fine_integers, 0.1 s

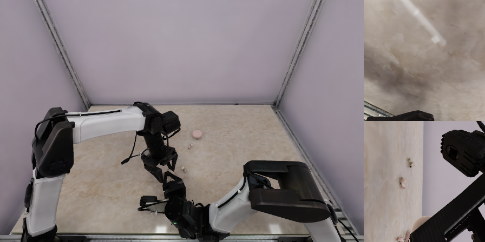R 194 46 87, 91 38 -15, 15 3 99, 42. L 211 56 94, -31 -22 -92, 77 -62 -11, 54. Camera -153 -16 674, 75 2 -67, 1 -100 -2
19450,4633,8684,11180,16129,14127,4189,21061,5572,9376,27084,13316,-5921,5391

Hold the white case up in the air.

19468,4654,8734,11179,16130,14125,0,21076,5654,9179,27123,13240,-5860,1270
